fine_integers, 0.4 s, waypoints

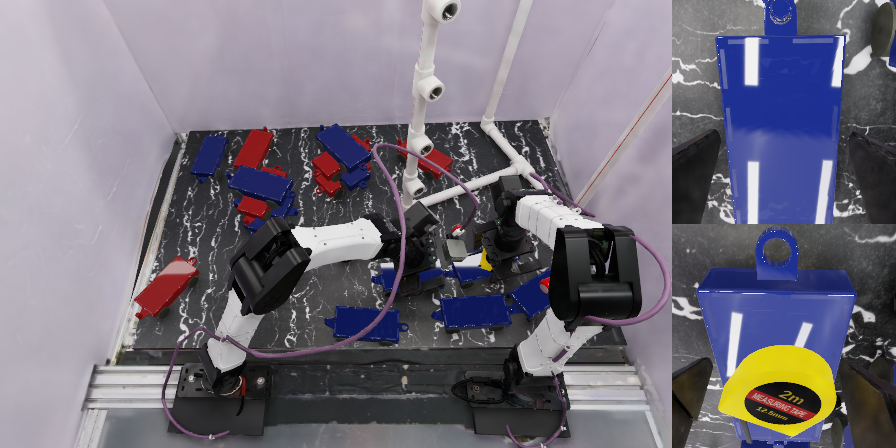R 287 -289 37, 6 -17 -98, -96 -26 -1, 91. L 250 -113 43, 6 -53 -84, -99 -10 -1, 92. Camera -175 15 939, 53 6 -84, 4 -100 -5
28727,-28862,3712,24080,-18407,2248,9107,25015,-11317,4288,20064,-18201,5966,9171

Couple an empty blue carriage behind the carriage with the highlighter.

28525,-28148,9403,24948,-18186,3753,9160,26526,-10177,13376,19930,-17466,7429,9180
